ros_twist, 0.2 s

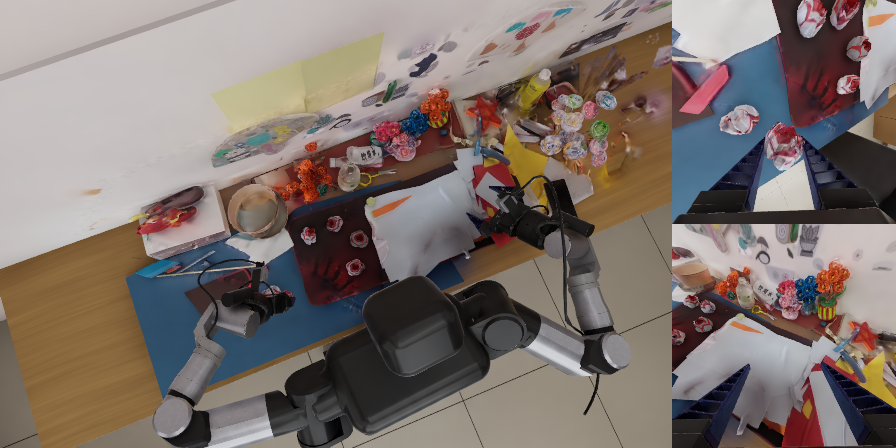R 246 -426 170, 76 29 -59, 38 -93 3, 103. L 244 210 84, 4 -43 -90, -32 -86 40, 51. Camera 165 83 1488, 15 -8 -99, -44 -90 0

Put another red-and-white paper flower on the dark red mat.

right_twist: {linear: {x: 0.000, y: 0.000, z: 0.000}, angular: {x: 0.00, y: 0.00, z: 0.00}}
right_gripper: {position: 0.103}
left_twist: {linear: {x: 0.005, y: -0.145, z: -0.007}, angular: {x: -0.74, y: -0.87, z: -0.14}}
left_gripper: {position: 0.049}
